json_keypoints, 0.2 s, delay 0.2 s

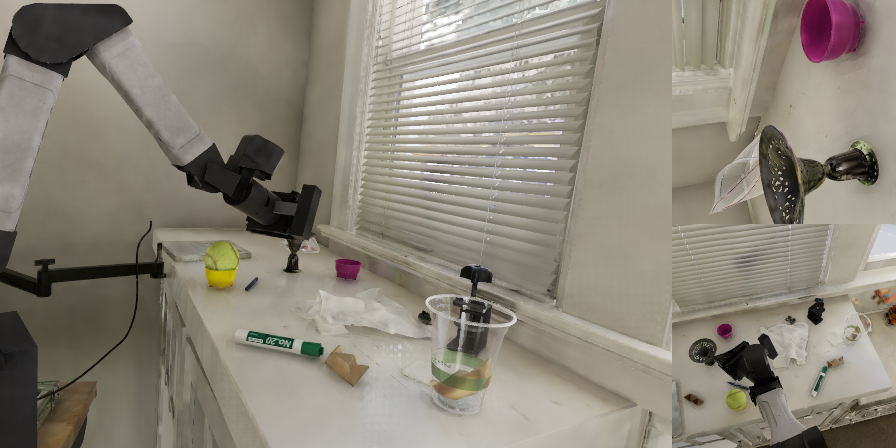R 491 44 119, 88 29 -38, -35 -15 -92, 33. Camera -34 -647 248, 71 69 -14, 71 -70 10
{"arm": {"points": [385.9, 8.6, 165.2, 500.4, 47.7, 143.7, 481.7, 39.9, 95.0]}}

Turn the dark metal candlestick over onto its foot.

{"arm": {"points": [384.0, 8.8, 161.9, 498.2, 49.2, 140.0, 478.2, 41.9, 89.9]}}
